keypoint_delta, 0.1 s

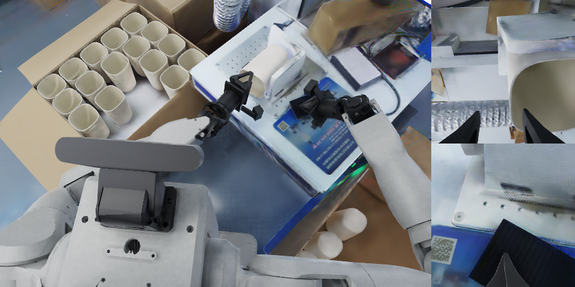R 254 903 493, -54 71 46, 62 -4 78, 0. L 71 807 544, 60 12 79, -10 99 -7, 41. Camera 950, -4 93 38, 100 4 0

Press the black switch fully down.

R499512498502501500502501500 L495501494499505499501496500
